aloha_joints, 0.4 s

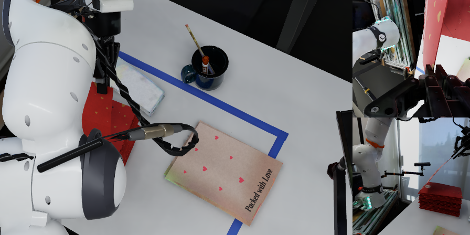R joints 7 27 -5 -74 0 59 101, 493 25 359, -68 -5 -73, 73 -18 -66, 10. Camera 50 -183 1251, 40 5 -91, 12 -99 0
[0.123, 0.473, -0.085, -1.297, 0.006, 1.025, 1.760, 0.11]

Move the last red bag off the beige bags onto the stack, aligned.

[0.124, 0.454, -0.085, -1.332, 0.033, 1.048, 1.798, 0.00]
